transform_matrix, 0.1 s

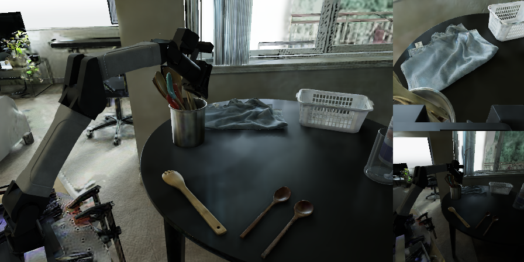R 609 75 207, 79 13 -59, 17 -98 1, 26. Camera 25 -575 518, 58 68 -46, 76 -65 -2
matrix: 0.585 0.173 0.793 0.609 0.109 -0.985 0.135 0.075 0.804 0.007 -0.595 0.207; gripper: 0.026

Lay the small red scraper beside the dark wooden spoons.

matrix: 0.625 0.171 0.761 0.600 0.107 -0.985 0.134 0.080 0.773 -0.003 -0.634 0.196; gripper: 0.027
